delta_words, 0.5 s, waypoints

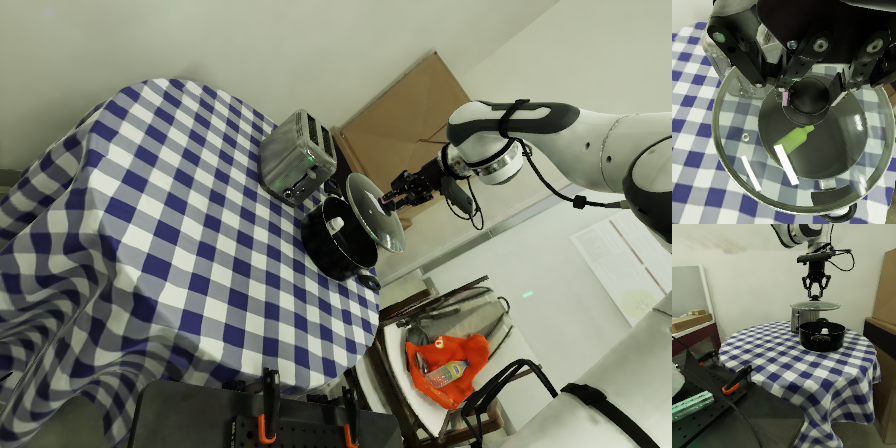R 518 289 744, -2 100 2, 95 1 30, 48. Camera 553, 48 45 75, 68 -73 0

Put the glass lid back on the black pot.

R right 28 down 81 away 34 tipnear 1 ccw 1 tipright 1 close 40
